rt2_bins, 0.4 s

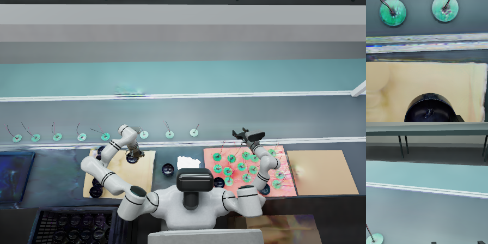R 425 -325 197, 79 23 -57, 25 -97 -3, 64. L 294 299 113, -7 0 -100, -2 -100 0, 3. Camera -102 48 1338, 46 -2 -89, -2 -100 1

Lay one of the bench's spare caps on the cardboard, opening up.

0 128 128 128 128 128 128 0 147 189 120 127 124 127 255
